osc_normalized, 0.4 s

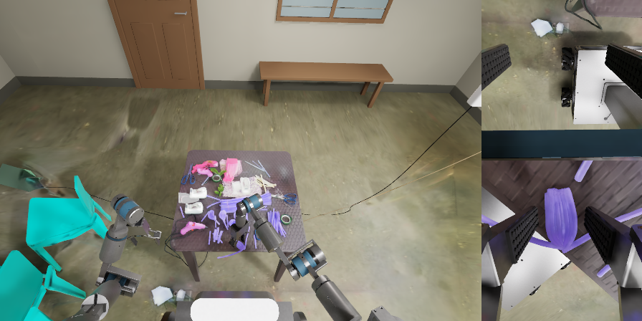R 490 -18 15, 0 1 -100, 70 -72 -1, 49. L 412 396 181, 0 -2 -100, 1 -100 2, 93. Camera -52 4 1290, 66 -2 -75, 0 -100 2

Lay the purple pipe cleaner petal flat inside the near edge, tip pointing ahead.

[-0.002, 0.004, 0.000, 0.004, -0.006, 0.002, 0.48, 0.000, 0.000, 0.000, 0.000, 0.000, 0.000, -1.00]
